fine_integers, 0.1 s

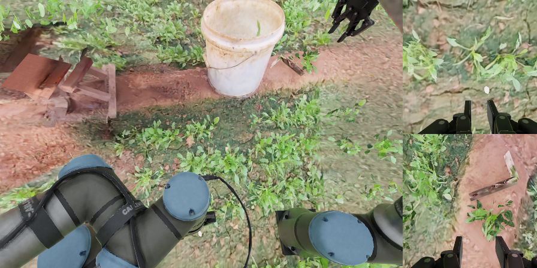R 645 -508 248, -4 8 -100, 92 39 -1, 45. L 41 37 120, -16 0 -99, 9 -100 -2, 23. Camera 63 18 752, 39 -4 -92, -5 -100 2
64451,-50831,24807,-16965,-25523,-678,4468,4100,3697,12006,-31161,-1421,2538,2342

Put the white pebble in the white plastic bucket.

64450,-50817,24783,-16969,-25514,-672,4550,1073,1294,7023,-31086,-4366,643,2317
